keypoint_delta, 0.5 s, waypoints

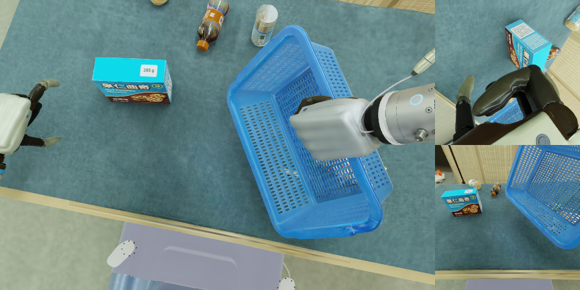R 204 464 150, 61 76 23, -72 65 -26, 3, tips -22 104 98, -46 112 129, -43 83 84, -52 90 63, -65 85 49. L -321 624 209, 60 72 34, 14 -52 84, 104, tips 14 67 140, 29 159 148, 27 82 90, 50 87 92, 55 81 62. Camera 805, 3 97 22, 100 -3 0

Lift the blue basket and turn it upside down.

R567522490502412596523416598t500500500i500500500 L500500500499502496501498504t500499500r500500500
